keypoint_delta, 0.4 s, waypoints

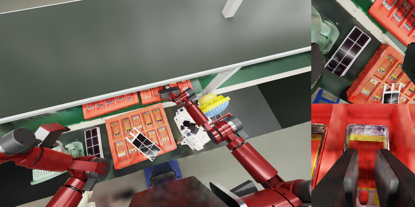R 81 881 414, -17 74 65, 97 0 25, 15. L -460 605 29, -8 96 26, 57 -17 81, 78. Camera 904, 0 95 31, 100 0 0

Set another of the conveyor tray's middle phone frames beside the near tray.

R499501501487500495513501502
